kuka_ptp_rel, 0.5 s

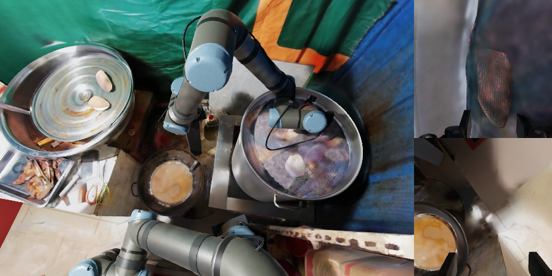R joints 240 -88 127 -130 -92 -146, -428 -242 832, 1 0 -100, -90 -43 -1, 76. L joints 241 -110 -114 -33 131 21, 520 96 883, 49 46 -74, -53 -52 -67, 49. Camera -84 -218 1749, 12 34 -93, 94 -33 0

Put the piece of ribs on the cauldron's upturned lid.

R: GRIP(76.3)
L: PTP_REL {A1 -2.72, A2 -2.98, A3 -0.63, A4 5.49, A5 10.55, A6 -0.82}
L: GRIP(40.4)
